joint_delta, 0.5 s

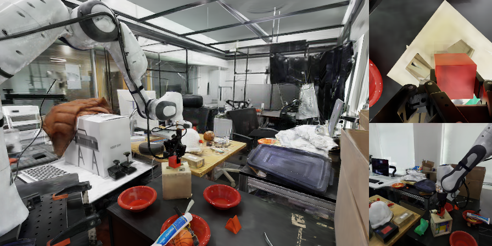R joints 20 45 -5 -103 5 147 -2, 621 173 179, -1 -1 -100, -23 97 -1, 47. Camera 173 -567 551, 56 81 -20, 82 -57 -1

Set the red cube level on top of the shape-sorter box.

R498506503501503511502520
